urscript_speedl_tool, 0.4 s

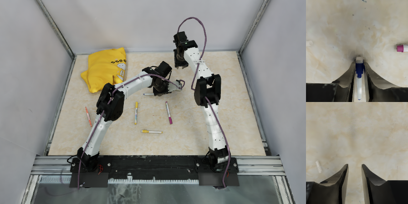R 119 857 739, 0 87 49, 100 -1 2, 23. L -2 921 592, 33 93 18, 0 19 -98, 12. Camera 941, -4 86 50, 100 5 0

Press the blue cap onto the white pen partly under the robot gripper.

speedl(in_tool([0.000, 0.000, 0.000, 0.00, 0.00, 0.00]), a=5) # right
rq_move(186) # right
speedl(in_tool([0.001, 0.000, -0.002, 0.00, 0.01, 0.01]), a=5) # left
rq_move(255) # left
